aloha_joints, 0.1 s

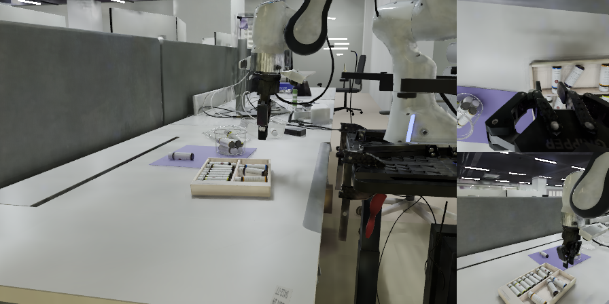R joints 61 11 -36 -152 19 163 4, 402 143 106, 4 -2 -100, -4 100 -2, 35. Camera 228 1377 306, 21 -96 -20, -98 -21 0
[1.065, 0.193, -0.637, -2.658, 0.323, 2.844, 0.066, 0.40]

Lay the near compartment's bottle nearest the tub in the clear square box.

[1.020, 0.239, -0.578, -2.609, 0.382, 2.807, -0.015, 0.40]
